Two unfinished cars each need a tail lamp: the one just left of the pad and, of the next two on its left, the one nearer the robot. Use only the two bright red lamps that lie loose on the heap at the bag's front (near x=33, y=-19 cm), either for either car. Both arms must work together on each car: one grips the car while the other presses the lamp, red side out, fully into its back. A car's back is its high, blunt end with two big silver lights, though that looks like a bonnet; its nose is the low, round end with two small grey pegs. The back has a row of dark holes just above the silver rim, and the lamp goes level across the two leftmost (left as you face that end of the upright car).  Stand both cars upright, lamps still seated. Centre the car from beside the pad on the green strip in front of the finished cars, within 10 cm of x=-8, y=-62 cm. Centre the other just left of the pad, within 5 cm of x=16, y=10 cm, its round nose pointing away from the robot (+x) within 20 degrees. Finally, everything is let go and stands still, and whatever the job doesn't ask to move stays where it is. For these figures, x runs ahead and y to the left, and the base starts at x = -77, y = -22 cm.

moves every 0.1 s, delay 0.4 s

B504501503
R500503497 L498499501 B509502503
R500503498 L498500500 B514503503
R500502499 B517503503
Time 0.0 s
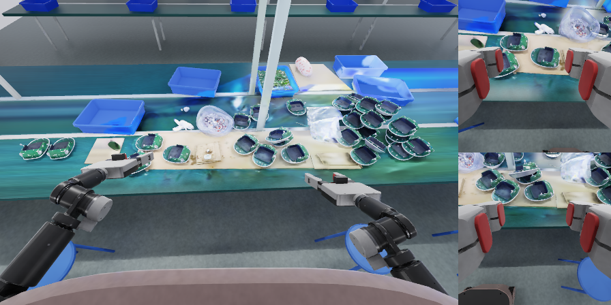C552 R606692363501569573600498500104e610627228 L399686384500565576600497503104e396625245 E500552

R501502498 B518504503
R501502498 B518504504
B518504504
B517504504
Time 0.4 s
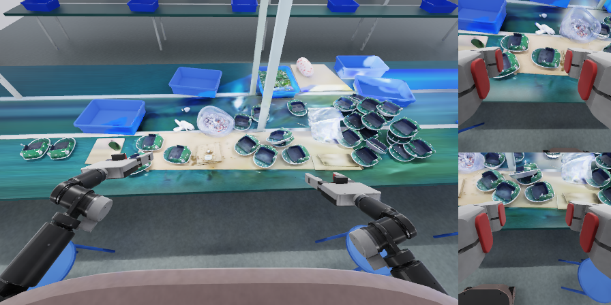C552 R606688364501569573600498500106e611623228 L400682385500565576600497503106e397621246 E500552

B517504503
B517504503
B518504503
B518504503
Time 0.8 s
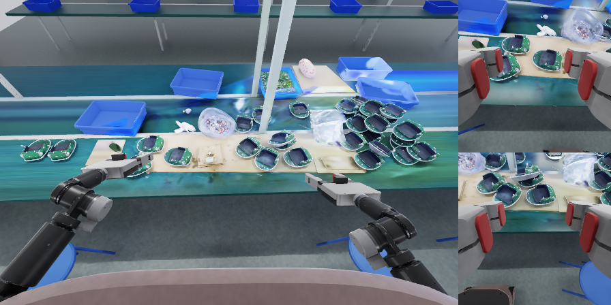C552 R607687364501569573600498500106e610622229 L400681386500565576600497502106e397620247 E500552

B518504503
B518505504
B518504504
B518504503
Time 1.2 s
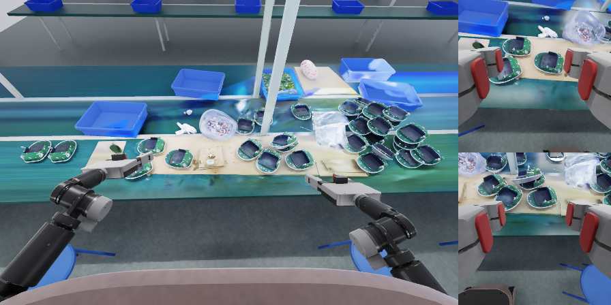C552 R603691361501569573600498500106e606626226 L396685383500565576600497502106e392624245 E500552

B518504503
B518504503
B517504503
B517504503
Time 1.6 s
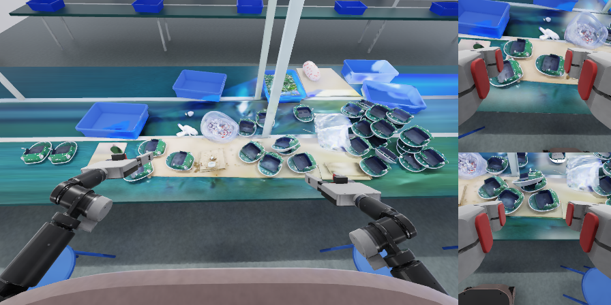C553 R603689364501569573600498499106e606624229 L397683387500565576600497502106e393622248 E500552

B517504503
B518504504
B518504504
B518504503
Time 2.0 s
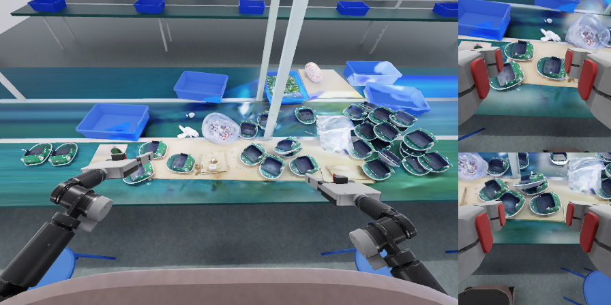C552 R604687365501569573600498500106e608622229 L398682387500565576600497502106e394620248 E500552

B518504503
B518504503
B518504504
B518504504
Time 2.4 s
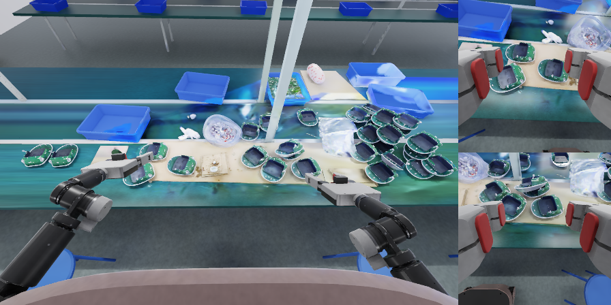C552 R604688364502569573600498499106e607623228 L397682387501565576600497502106e393621248 E500552

B518503503
B518503503
B518503503
B518503503
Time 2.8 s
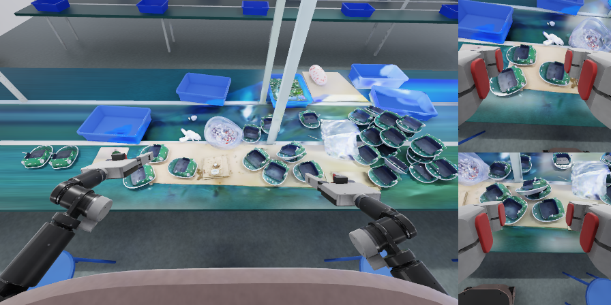C552 R601689367501569573600498500106e605624232 L394683389500565576600497503106e391622250 E500552

B518504503
B518504503
B517504504
B517503504
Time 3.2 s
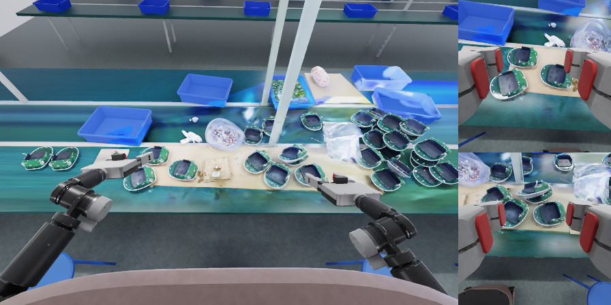C552 R608687364501569573600498501106e613622229 L401682384500565576600497503106e399620246 E500552

B517503504
B518503503
B518503503
B518504503
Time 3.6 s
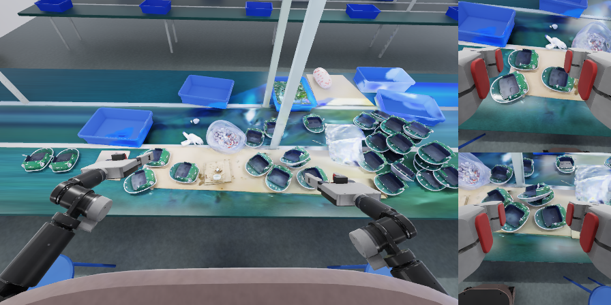C552 R606687362501569573600498500106e609622227 L399682384500565576600497502106e396620246 E500552

B518504503
B518504504
B518503504
B518503503
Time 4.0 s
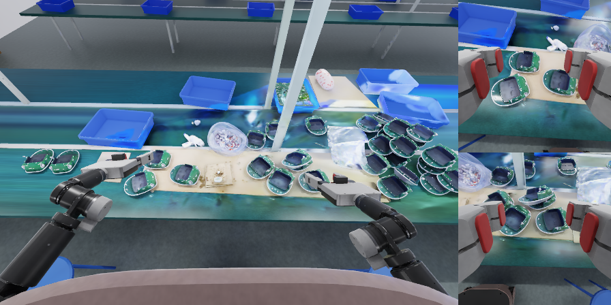C552 R602689368501569573600498500106e606624232 L395683390500565576600497502106e392622251 E500552

B518503503
B518503503
B518503503
B518503504
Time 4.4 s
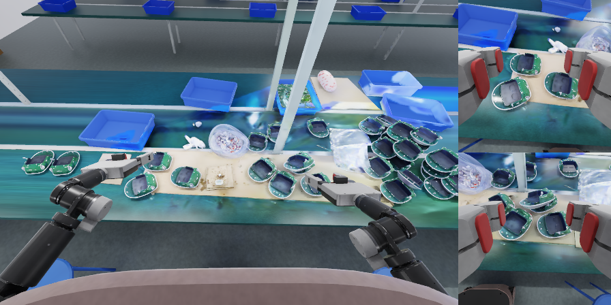C552 R605689364501569573600498500106e609624228 L399683385500565576600497503106e395622246 E500552

B518503504
B518503504
B518503503
B518503503
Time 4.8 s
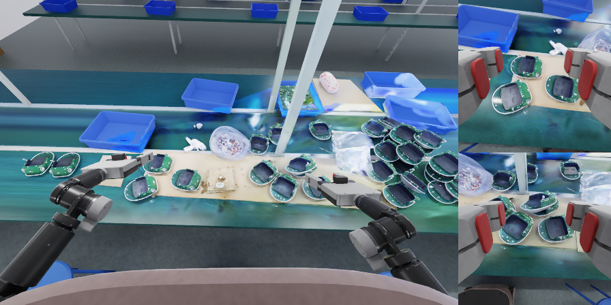C552 R604689363502569573600498499106e606624228 L397684387501565576600497502106e393622248 E500552

B518503503
B518503503
B518503503
B518503503
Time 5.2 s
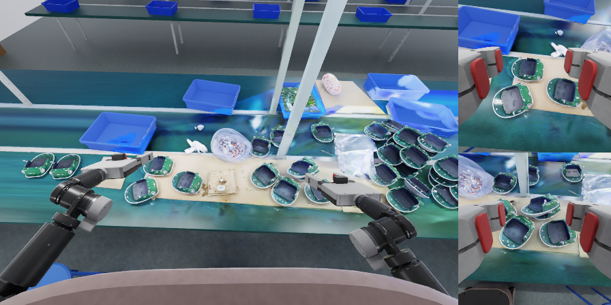C552 R606689363501569573600498500106e609624227 L399684385500565576600497502106e395622246 E500552

B513503503
B508502502
hold
hold
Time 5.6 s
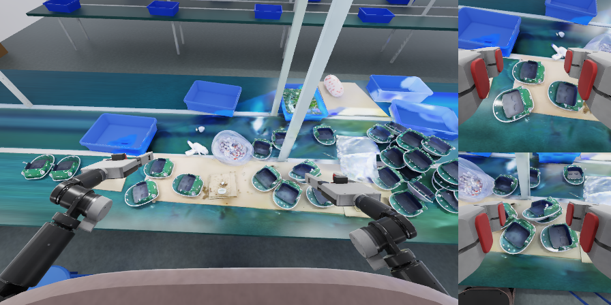C552 R603688364502569573600498499106e605623228 L397682389501565576600497501106e392621249 E500552

hold
hold
R500504498497505505489 L503503500499498499489
R500507496494511511489 L507507499497495497489
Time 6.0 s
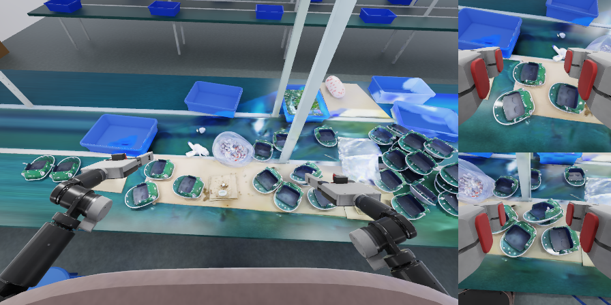C553 R605689361501569573600498500106e608623227 L398683383500565576600497502106e396621245 E500552

R499507496493513512491e503500516 L509508498496494496492
R499507496493512511489e504500516 L509509498497495496490
R500507496494512511491 L508508499497495497493
R500506497494514511489 L508509497496494497489
R499506497494514511491 L510508498497494496492
R499506497494513510489 L509509498497495496489
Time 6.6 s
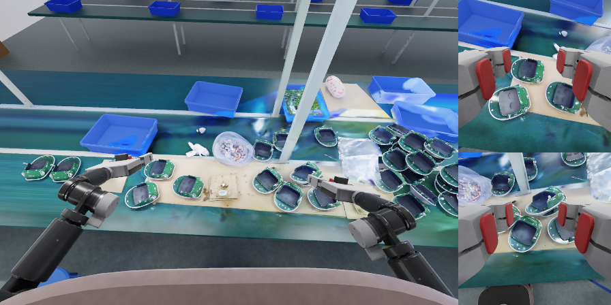C553 R605692359501576565597514482084e606624232 L401686383498568573599492510085e400621247 E500552

R499507496494514510492 L508509498497495497490
R499506497494514510488 L508508499497495497490
R499506497494514509490 L509509498496495497488
R499506497495515508489 L509509498496494496490
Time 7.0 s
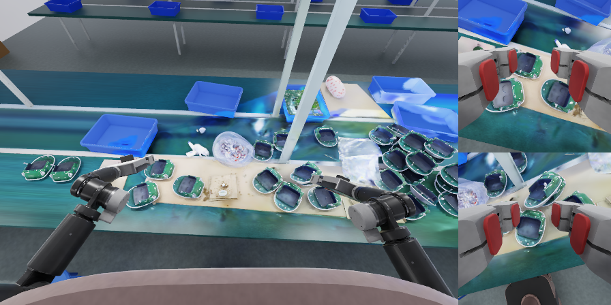C553 R605696357501582557588526460064e602623239 L404690382496572569598488519064e407620250 E500552

R499506497495515508500 L509508499497495496500
R499506497494515508500 L508508499497495497500
R499506497495515508500 L508508498497494497500
R499506497495515508500 L509508498497494497500e500496510
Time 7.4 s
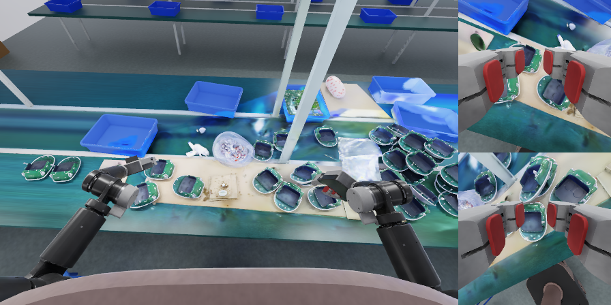C553 R605699355501587549572533439041e597622246 L408694381494576565595484528043e411618254 E500552

R500506497495516507500 L509509498497495497500e497496511
R500505498495516506500 L508508499497496497500
R498506497495515506500 L508508499496495496500
R499505497495516506500 L508508499496494496500
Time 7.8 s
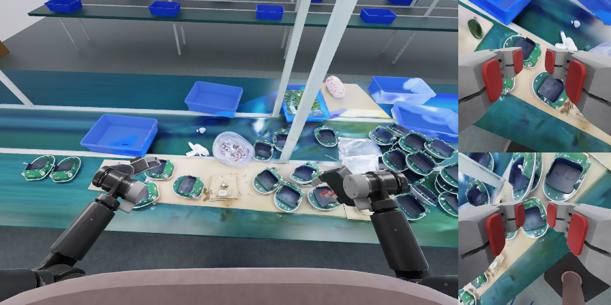C553 R605702353501591541551534421042e593619253 L412698380493579560591480537043e415616258 E500552

R500506497495516506500 L508508499497495497500
R499505498496516505500e503494512 L508508498497495497500
R499506497496516505500e504495511 L508509498497494497500e497494512
R500505497496515505500 L509508499497495497500e495493513
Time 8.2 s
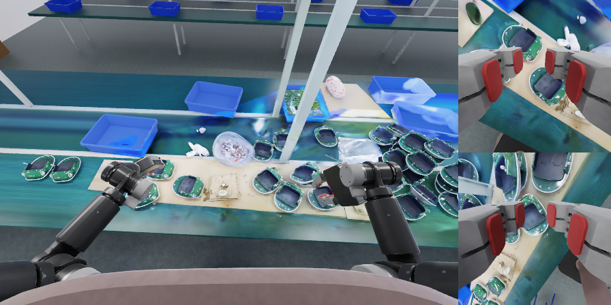C553 R605705351501594533526531409042e590616259 L415702380492583555587478545042e415613262 E500552

R501505497495516504500 L509507499497496497500
R500505498496516504500 L508508498497495496500
R499505497496516504500 L508508498496495497500
R499505497496516503500 L508508499496494497500
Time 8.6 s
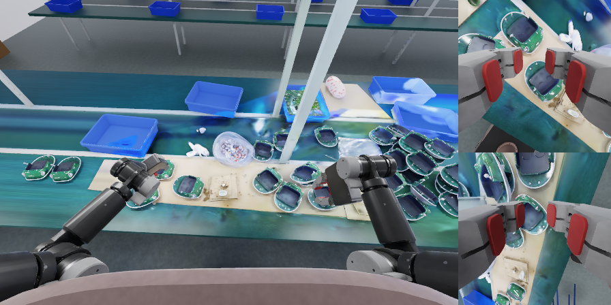C552 R603710353501596526499526404042e586616267 L418708384493586550582476551041e413613273 E500552

R500504498496516503500 L508507500497495497500
R500504498496516503500 L507508499497495497500e498487515
R500504498497517503500 L508508499497494497500
R500504497497517503500e505495507 L509507499497495497500
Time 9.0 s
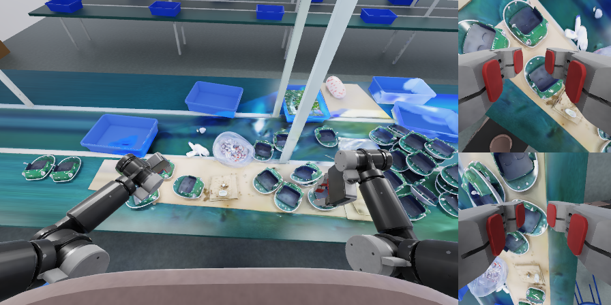C552 R603713351501598519473519406042e586612273 L420712384493589545576476560041e413608279 E500552

R500504498497516502500e506494508 L507508498497495497500
R501504498497516502500 L508507500497495497500
R501504498497516502500 L506508498496496497500
R500506499497517501500 L508509500497495497500
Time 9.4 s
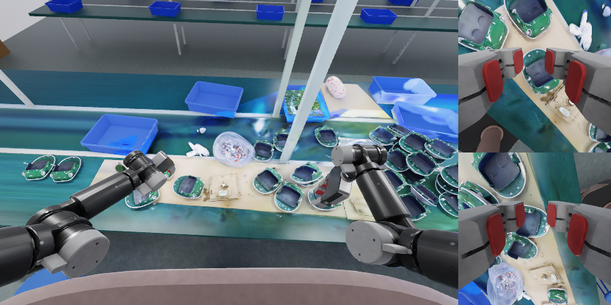C552 R602715349500599513448511416042e586610277 L424717382494592540570475567041e414601286 E500552

R499505499498517501500 L508511499497494497500
R499505499498517502500 L509511499496495496500
R499506499498517502500 L508510499496495497500
R500504499498517501500 L508509500497494497500
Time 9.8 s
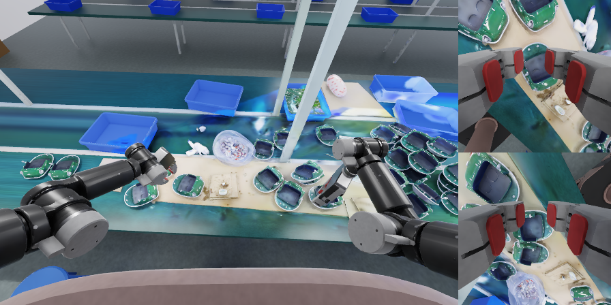C552 R606708349501600509428507431042e590603281 L429712381496594535562475574042e419589291 E500552

R499505499498516501500 L508510500496495497500
R499504501499515501500 L507510500496495497500
R500503501499509500500 L503507501498497499500
R500503500499509500500 L503506501498497499500
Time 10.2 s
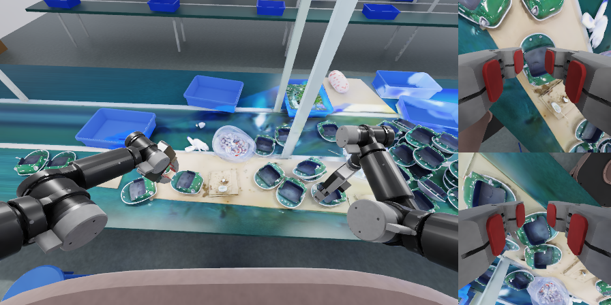C553 R605707346500600505413503452042e588606283 L433713377498596530554476581042e420590292 E500552

R500503500499512500500e502520504 L506507501498496498500
R499504500500510500500e503521504 L506507500498497498500
R501504500500509500500 L505506500498497498500
R501504500499509500500 L505506501498497498500e495517505
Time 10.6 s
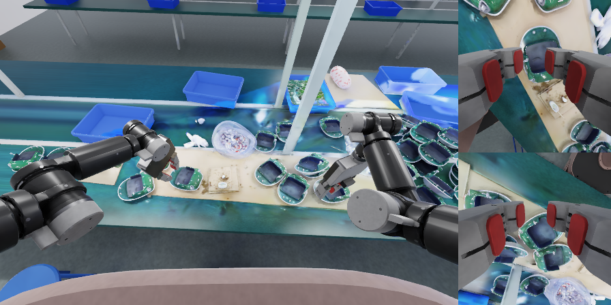C552 R603688348500600503405501469042e584592288 L432696379500597526548477585042e417576296 E500552

R500501500499509500500e500511506 L504505500497497499500e495512504
R500502501500508500500e499516506 L504506500498498499500
R500502501500506500500 L503505501498498499500
R500503501500506501500 L503505501498498499500
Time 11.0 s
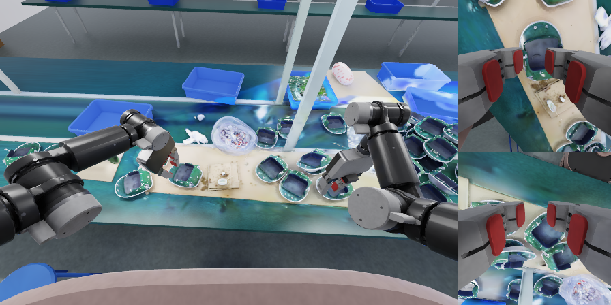C552 R608684345500600502401501484042e589594286 L441694376503597524544478587042e422576296 E500552

R500503501500506501500 L503505501499498499500
R500502501500505500500e500511503 L503505501499498499500e495509503
R500500500500505500500 L502503499
R500503500500505500500 L501504500499499499500
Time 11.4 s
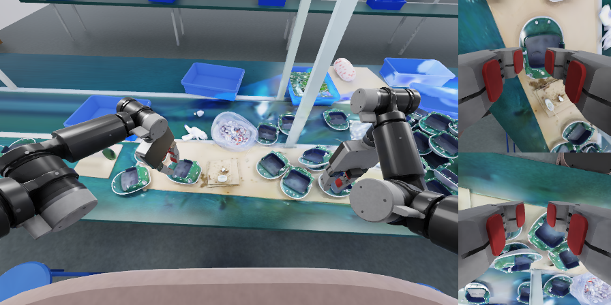C552 R600675344500600501400500493042e583589288 L434686372503598521538479590042e415571293 E500552

R500501500500503500500 L501502500
R500501500500502500500e501508502 L501502500498499500500e499504502
R500500500500503500500e502513504 L501502500e499509503
R500502501500504500500 L500503502499499500500
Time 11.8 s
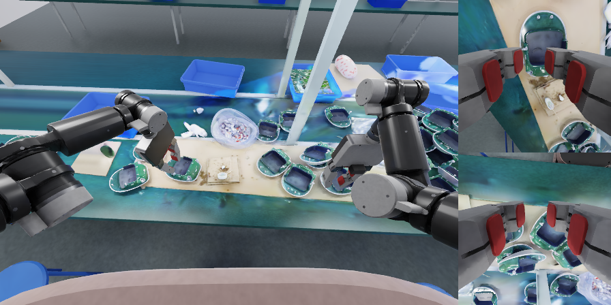C553 R604671343500600501400500502042e586588289 L440682372505598520537479590042e418569295 E500552

R500502501500503500500 L501503502
R500500501500503500500 L501502500499499499500
R500501500500503500500e501513504 L502502500e499510501
R500501500500503500500e501513504 L502502500498499500500
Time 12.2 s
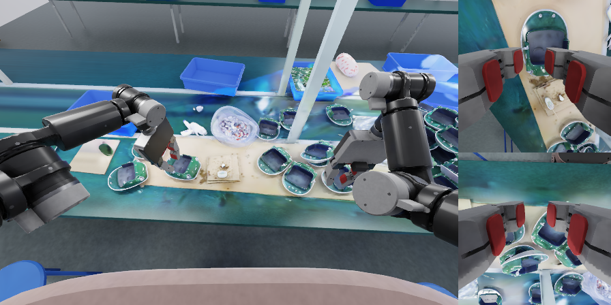C552 R607661353500600501400500504042e591580299 L443674377504598519533480592042e423560300 E500552

R501502501500503499500e499514505 L503504500498498499500
R499501501500503500500 L502503501
R500502501501503500500 L502504501
R501502501501503500500 L502503501499499499500e499507501
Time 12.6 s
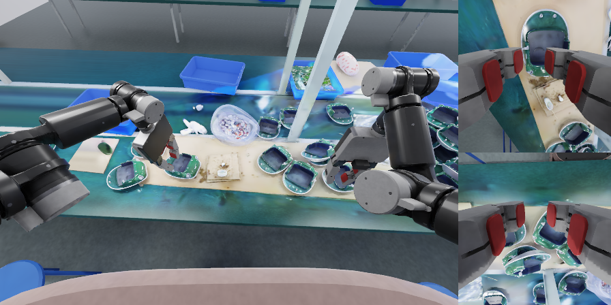C552 R605665345500600501401500510042e588586293 L440678373505598519534481592042e419567297 E500552

hold
Re501505503
Re501505503
hold
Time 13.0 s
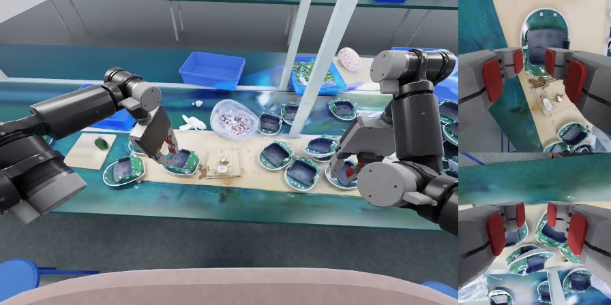C552 R602655346500600501401500515042e585580295 L438669375506598518532481593042e415560298 E500552

hold
hold
hold
L501502500500500500500e500503500
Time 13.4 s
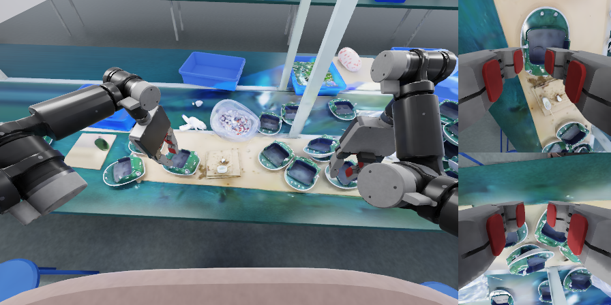C552 R602655346500600501401500516042e585580295 L438669375506598518532481593042e415561298 E500552

L504506499500501500500e498509500
L508510497500503500500e496516499
L511514496501504500500e495524497
L512517498502504500500e493531495
L513516497503503499500e493533491
R499498500 L511514497504501499500e492537488
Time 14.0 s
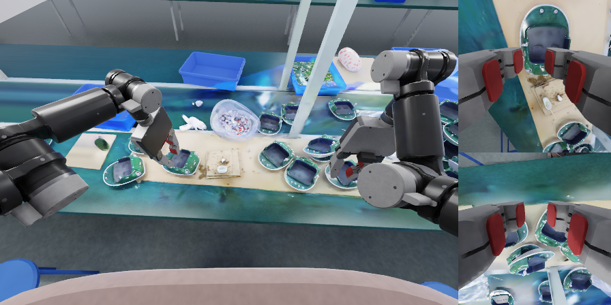C552 R602655345500600500401500516042e585580295 L441671374507598518534481592042e415565298 E500552

R500496499 L507511499505500499500e491536486
R500499500 L503509499505499498500e491537484
L498506499505497498500e492534482
L494504499506495498500e492532481
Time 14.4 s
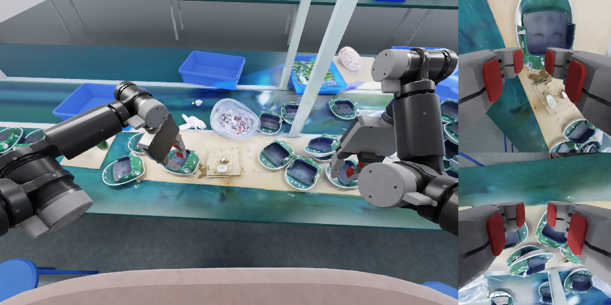C552 R602654346500600501401500516042e585580295 L447676374508597522538476590042e412577295 E500552

L491502499505494498500e492528481
L490501499504495498500e495520484
L491500498503496499500e496515487
L494500498502497499500e497507492
